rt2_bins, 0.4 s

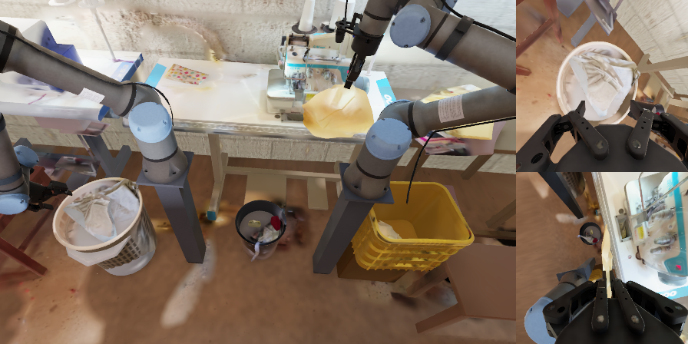R 202 -250 1020, 2 9 -100, 97 -24 0, 9. L -54 799 576, 37 -22 -91, 53 -75 39, 87. Camera -619 -2 1512, 65 3 -76, 7 -100 3

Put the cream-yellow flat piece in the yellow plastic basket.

0 116 36 105 131 131 138 255 128 128 128 128 128 128 1
